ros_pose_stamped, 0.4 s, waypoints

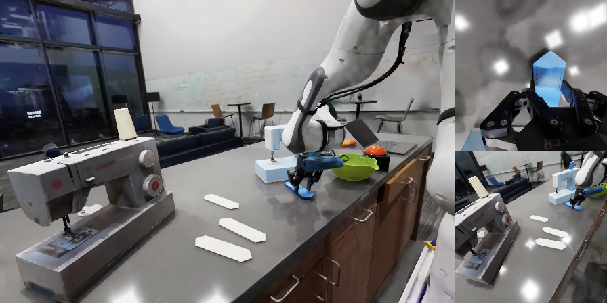R 464 -257 23, 18 -10 -98, 52 86 0, 49. Camera 31 491 414, 74 -63 -25, -66 -75 -7
pose: {position: {x: 0.4637, y: -0.2574, z: 0.0227}, orientation: {x: 0.268, y: 0.958, z: -0.026, w: 0.100}}
gripper: {position: 0.0494}

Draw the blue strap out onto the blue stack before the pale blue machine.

pose: {position: {x: 0.4678, y: -0.2615, z: 0.0223}, orientation: {x: 0.267, y: 0.958, z: -0.027, w: 0.101}}
gripper: {position: 0.0098}
